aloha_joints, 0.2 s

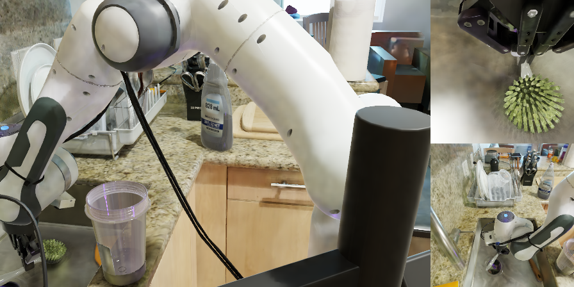R joints 37 51 2 -98 -10 155 -67, 530 430 22, 11 4 -99, 92 38 11, 7. Camera -348 383 644, 83 -41 -39, -44 -90 0
[0.647, 0.886, 0.039, -1.708, -0.167, 2.706, -1.161, 0.07]

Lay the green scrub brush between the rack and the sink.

[0.635, 0.809, 0.053, -1.755, -0.160, 2.680, -1.171, 0.00]
